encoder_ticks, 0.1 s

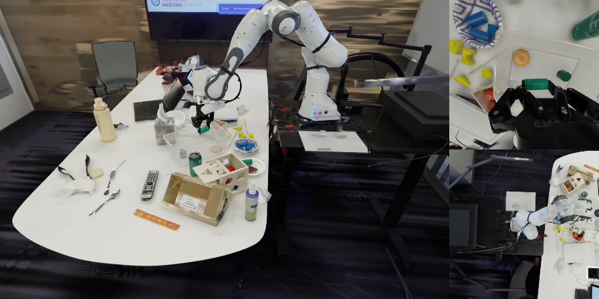R joints 30 45 -19 -109 24 150 39, 601 112 133, -1 -1 -100, 71 71 -1, 60. Camera 416 1377 838, 5 -83 -55, -100 -5 0
2388,2559,1835,807,2324,3752,2495,60

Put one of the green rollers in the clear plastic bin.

2352,2732,1839,1005,2358,3713,2599,20
